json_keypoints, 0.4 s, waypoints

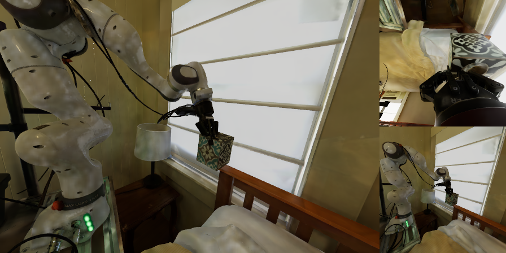R 420 -201 289, 1 -46 -89, 99 16 -7, 19. Camera 57 -511 450, 60 77 -22, 80 -60 8
{"arm": {"points": [418.6, -145.9, 395.2, 401.0, -204.0, 289.9, 439.7, -197.8, 287.3]}}

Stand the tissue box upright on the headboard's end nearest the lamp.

{"arm": {"points": [495.6, -183.7, 389.1, 490.7, -244.9, 285.5, 510.8, -241.4, 284.5]}}
